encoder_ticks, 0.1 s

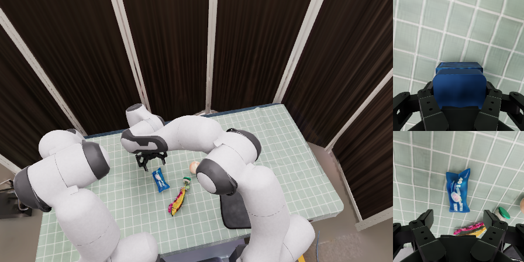R joints 31 36 14 -92 1 107 -22, 426 174 116, -35 -12 -93, 34 -94 0, 75. L joints 20 22 7 -132 -6 153 144, 467 486 36, -1 -1 -100, -38 93 -1, 60. Camera -109 8 1160, 57 -4 -82, -8 -100 -1
2395,2453,2203,997,2055,3269,1800,75,2271,2294,2126,545,1982,3790,3686,60

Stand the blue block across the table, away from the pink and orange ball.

2396,2471,2206,1017,2045,3258,1795,75,2272,2302,2124,551,1981,3791,3686,20
